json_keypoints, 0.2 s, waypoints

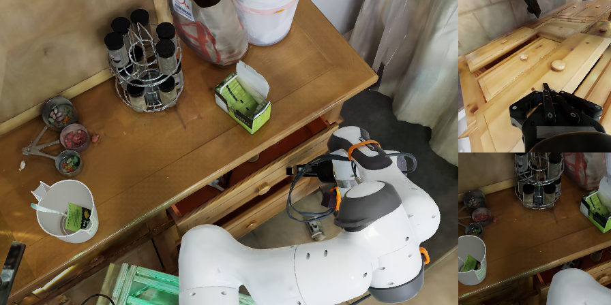R 466 -98 -165, 6 75 -65, -41 62 67, 0. Camera -206 -91 1384, 40 10 -91, 25 -97 0
{"arm": {"points": [458.6, -188.3, -87.0, 470.2, -104.0, -172.2, 462.1, -91.7, -158.7]}}

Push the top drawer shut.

{"arm": {"points": [485.9, -160.0, -93.2, 499.3, -74.9, -177.3, 491.6, -62.5, -163.5]}}
